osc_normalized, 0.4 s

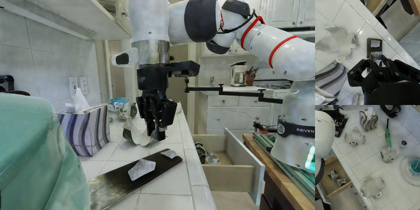R 475 186 296, -3 0 -100, -67 74 2, 39. Camera 428 550 450, 11 -97 -21, -99 -11 -2

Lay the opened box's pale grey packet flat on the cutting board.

[0.000, -0.003, 0.002, -0.008, -0.001, -0.009, 0.56]
